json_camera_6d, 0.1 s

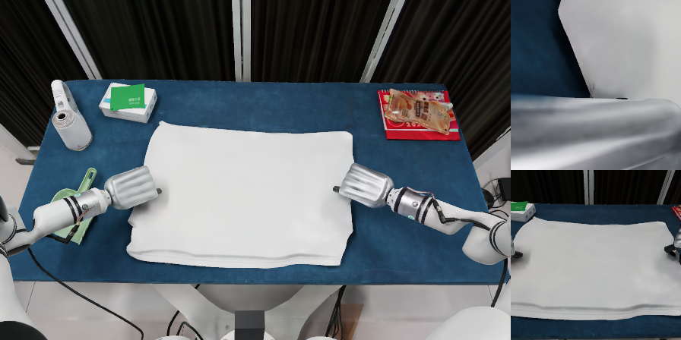R 240 62 900, -11 43 90, -92 -39 8, 9, tips -18 98 106, -36 111 135, -42 82 97, -58 80 90, -63 82 58. L -289 60 910, -10 25 96, 95 -28 17, 8, tips 5 96 112, 22 106 139, 29 82 92, 42 78 76, 60 72 74. Camera 842, 1 -48 -88
{"right": {"position": [0.240, 0.062, 0.900], "rotation": [-0.387, 0.812, -0.438, -0.916, -0.392, 0.082], "gripper": 0.009, "thumb": [-0.018, 0.098, 0.106], "index": [-0.036, 0.111, 0.135], "middle": [-0.042, 0.082, 0.097], "ring": [-0.058, 0.080, 0.090], "little": [-0.063, 0.082, 0.058]}, "left": {"position": [-0.289, 0.060, 0.910], "rotation": [-0.308, -0.928, 0.209, 0.946, -0.275, 0.173], "gripper": 0.008, "thumb": [0.005, 0.096, 0.112], "index": [0.022, 0.106, 0.139], "middle": [0.029, 0.082, 0.092], "ring": [0.042, 0.078, 0.076], "little": [0.060, 0.072, 0.074]}}

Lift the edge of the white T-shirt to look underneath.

{"right": {"position": [0.236, 0.063, 0.904], "rotation": [-0.380, 0.810, -0.447, -0.918, -0.389, 0.076], "gripper": 0.000, "thumb": [-0.018, 0.098, 0.106], "index": [-0.036, 0.111, 0.135], "middle": [-0.042, 0.082, 0.097], "ring": [-0.058, 0.080, 0.090], "little": [-0.063, 0.082, 0.058]}, "left": {"position": [-0.289, 0.060, 0.910], "rotation": [-0.308, -0.928, 0.209, 0.946, -0.275, 0.173], "gripper": 0.000, "thumb": [0.005, 0.096, 0.112], "index": [0.022, 0.106, 0.139], "middle": [0.029, 0.082, 0.092], "ring": [0.042, 0.078, 0.076], "little": [0.060, 0.072, 0.074]}}
